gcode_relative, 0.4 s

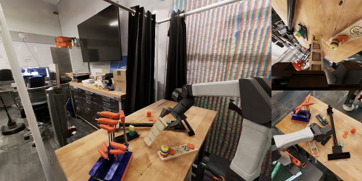R 321 23 174, 44 60 -67, -86 7 -50, 51. Camera 62 454 470, 69 -68 -24, -71 -71 -2

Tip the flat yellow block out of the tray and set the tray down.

G91 G1 X-1.0 Y-23.2 Z-14.3 A12.0 B-0.1 C-2.5 S43.9
